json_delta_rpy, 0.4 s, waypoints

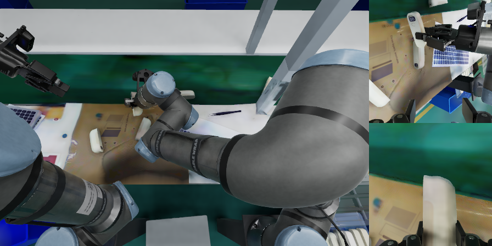R 503 193 83, 27 45 -85, 26 -89 -39, 39. L 431 370 291, -19 -68 -71, -18 -68 71, 62. Camera 88 -10 774, 43 0 -90, 0 -100 0

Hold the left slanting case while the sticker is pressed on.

{"right": {"position": {"x": -29.9, "y": 60.1, "z": -44.4}, "rotation": {"roll": -19.6, "pitch": 2.0, "yaw": 27.0}, "grip": 0.00}, "left": {"position": {"x": 0.2, "y": -0.1, "z": 0.0}, "grip": 0.71}}
